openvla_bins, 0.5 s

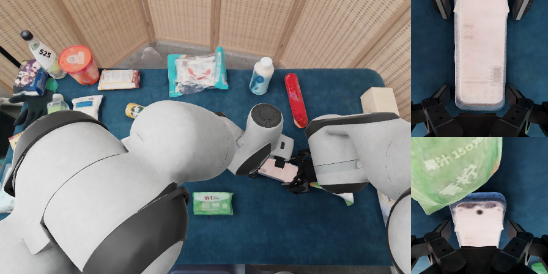R 279 121 842, -42 21 88, -34 87 -36, 82. L 177 85 858, 12 41 90, -32 88 -36, 81. Camera 839, 0 -38 -92

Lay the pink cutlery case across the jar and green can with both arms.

128 128 127 127 129 128 65 128 128 128 128 129 128 64
